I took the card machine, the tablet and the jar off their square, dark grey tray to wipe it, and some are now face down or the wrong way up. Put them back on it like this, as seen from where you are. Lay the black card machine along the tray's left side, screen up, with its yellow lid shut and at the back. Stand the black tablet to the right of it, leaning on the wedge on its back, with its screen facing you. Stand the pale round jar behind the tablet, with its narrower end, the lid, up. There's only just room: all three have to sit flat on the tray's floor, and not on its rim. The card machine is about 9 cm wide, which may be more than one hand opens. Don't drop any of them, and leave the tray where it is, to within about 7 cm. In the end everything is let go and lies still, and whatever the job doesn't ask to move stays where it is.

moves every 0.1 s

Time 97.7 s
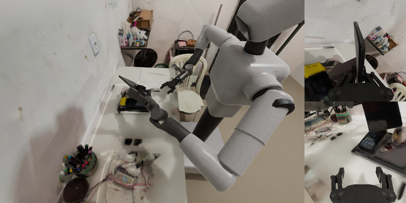C549 R523658410424524439441513579072e608590501 L475630394448507585565439545012e559616275

L503523539501519500490e468488528
L504520534499518500490e469485528
L502516528498517501490e471482529
L501511522498517503490e473480529
L498506515498515504490e476478528
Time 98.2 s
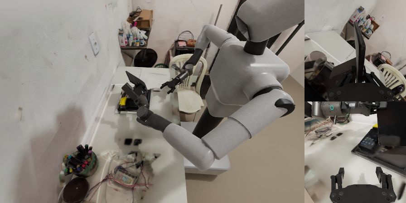C549 R523658410424524439441513579072e608590501 L477637409477506597577440521012e545609288

L496502509497513504490e479478526
L495498505497511504490e483479523
L494495502497510504490e486481521
L494494500497508504490e489483517
L495494499498505503490e493487512
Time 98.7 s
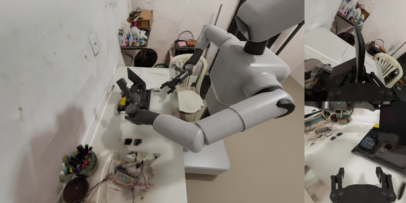C549 R523658410424524439441513579072e608590501 L475635411495508600584447509012e538600298

L497497499499503501490e496492507
Le498497504
hold
hold
hold
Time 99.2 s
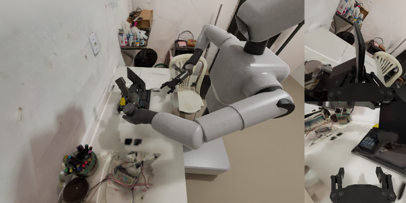C549 R523658410424524439441513579072e608590501 L475634410497509600585447508012e537598300

hold
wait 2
L500505500
L500510500499500501490
L500513500
L501512500
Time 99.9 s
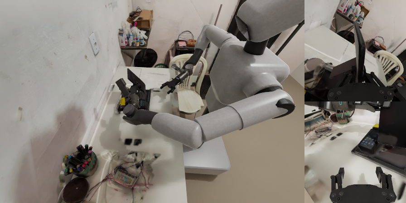C549 R523658410424524439441513579072e608590501 L475637410497510599585448508012e537599301

L501511500499501500490
L501510500
L500510499
L500509499
L500509500499500500490
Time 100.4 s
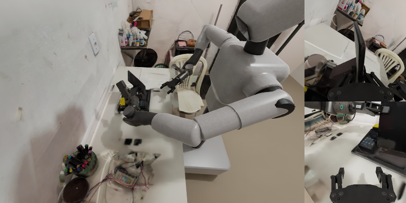C549 R523658410424524439441513579072e608590501 L475641410498511599585448508012e537601303

L501507500
L501506500
L501506500
L501506500499501501490
L501506500
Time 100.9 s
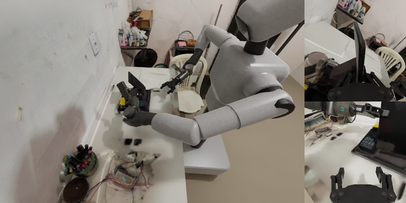C549 R523658410424524439441513579072e608590501 L475643410498512599585449508012e537602304

L500505500
L500505499
L501505499
L501505500
L501505500
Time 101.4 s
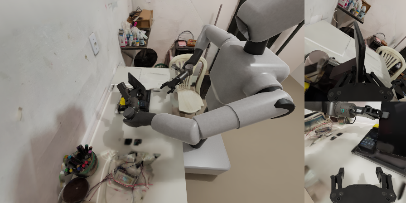C549 R523658410424524439441513579072e608590501 L475645410498512599586449508012e537602305

L501505500
L500505500
L501505500
L501505500
L501505500
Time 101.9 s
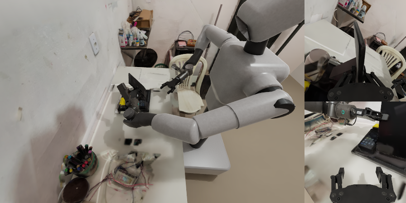C549 R523658410424524439441513579072e608590501 L475646410498512599586449508012e537603306

L501504500
L501503500
L501502500
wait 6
L500503498
L500506496
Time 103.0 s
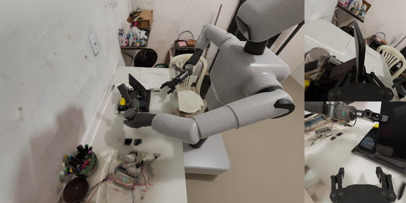C549 R523658410424524439441513579072e608590501 L475648410499512599586449508012e537604306

L499509496
L499510497
L500510499
L500510500
L500506500499500500534
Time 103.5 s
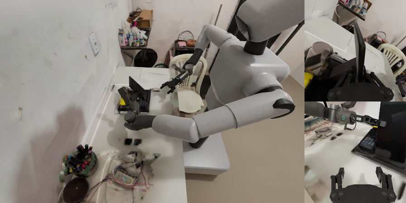C549 R523658410424524439441513579072e608590501 L475652409499512599586449508015e538606308

L500502500499500500534
L499500499500500500527
L499501498500500500508
L499502499
L500502500
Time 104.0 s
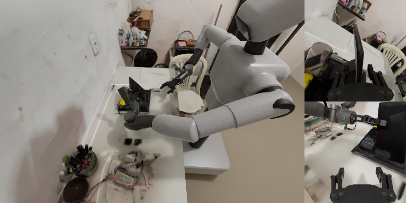C549 R523658410424524439441513579072e608590501 L475652409499512599586449507044e538606308

L500502499
L499501493
L500500487
L499499483
L500499489
L500498490
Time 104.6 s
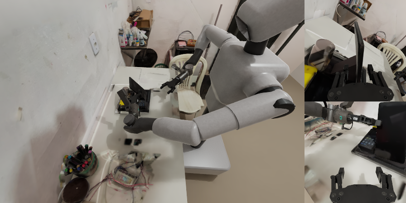C549 R523658410424524439441513579072e608590501 L475652404499512599585449507044e538606305

L500498487
L499497483
L499498488
L500497490499500501528
L500496490499500500528
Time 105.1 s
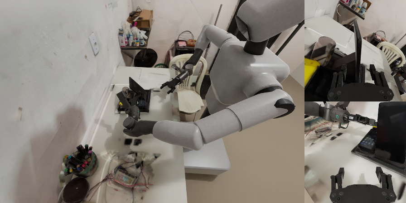C549 R523658410424524439441513579072e608590501 L475651399499513599586449508061e539605300

L499495489500500500519
L500495490
L500496491
L499497493
L500494493
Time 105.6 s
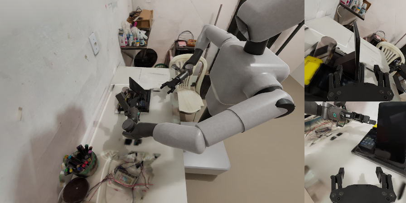C549 R523658410424524439441513579072e608590501 L475649395499512599586449508071e539603297

L500490491
L499487489
L499487489
L499488491
L499493494
